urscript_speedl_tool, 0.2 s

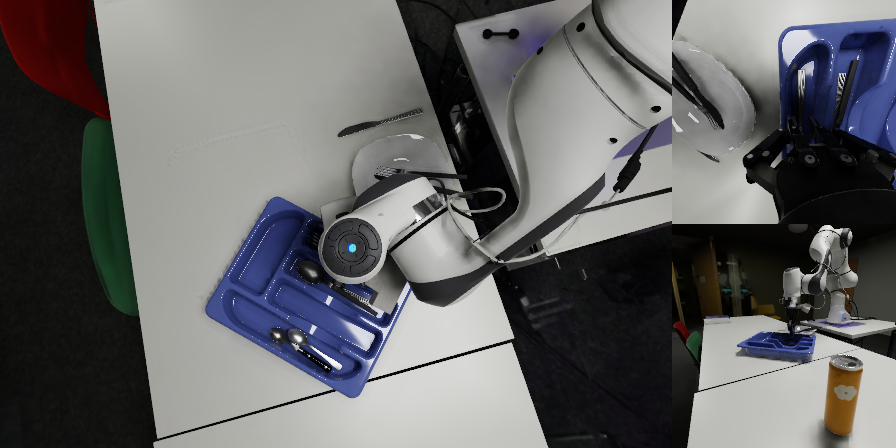R 42 768 109, 6 99 11, -48 13 -87, 22. Camera 817, 1 97 22, 100 -1 0

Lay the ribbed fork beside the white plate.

speedl(in_tool([-0.001, 0.003, 0.054, 0.00, 0.00, -0.03]), a=5)
rq_move(193)
